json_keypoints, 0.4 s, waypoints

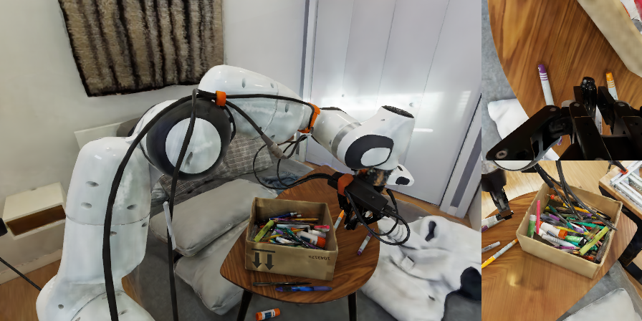R 583 -263 83, 2 13 -99, 30 95 13, 16. Camera -60 -333 586, 73 52 -45, 57 -82 -3
{"arm": {"points": [581.1, -278.6, 202.2, 578.1, -280.2, 80.9, 588.9, -246.1, 85.5]}}

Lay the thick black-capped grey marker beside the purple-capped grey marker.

{"arm": {"points": [596.7, -281.9, 161.6, 598.7, -272.7, 41.6, 603.0, -253.4, 44.8]}}
